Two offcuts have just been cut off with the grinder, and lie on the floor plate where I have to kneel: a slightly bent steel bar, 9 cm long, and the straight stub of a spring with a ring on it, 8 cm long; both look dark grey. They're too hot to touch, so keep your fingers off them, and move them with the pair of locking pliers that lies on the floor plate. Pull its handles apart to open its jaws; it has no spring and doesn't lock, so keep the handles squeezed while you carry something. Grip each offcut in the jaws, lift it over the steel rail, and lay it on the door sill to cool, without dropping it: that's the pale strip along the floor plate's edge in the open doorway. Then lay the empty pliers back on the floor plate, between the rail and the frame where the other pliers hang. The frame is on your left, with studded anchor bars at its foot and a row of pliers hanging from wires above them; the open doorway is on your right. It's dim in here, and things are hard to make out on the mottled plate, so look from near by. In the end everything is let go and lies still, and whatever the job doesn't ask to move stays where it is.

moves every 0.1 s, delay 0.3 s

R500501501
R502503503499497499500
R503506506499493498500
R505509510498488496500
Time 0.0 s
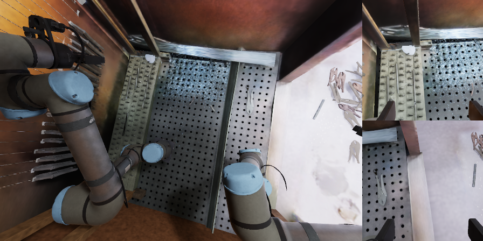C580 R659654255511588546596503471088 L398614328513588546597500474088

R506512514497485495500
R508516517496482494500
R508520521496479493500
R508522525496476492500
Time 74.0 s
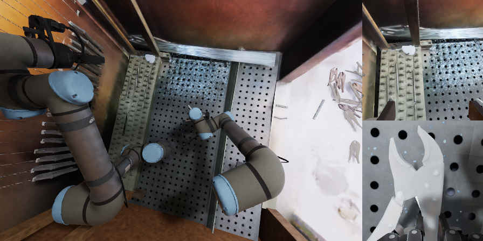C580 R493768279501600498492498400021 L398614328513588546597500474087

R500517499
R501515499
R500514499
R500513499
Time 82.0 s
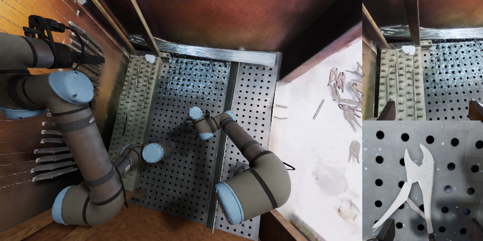C580 R493761279501600498493498400087 L398614328513588546597500474087

done
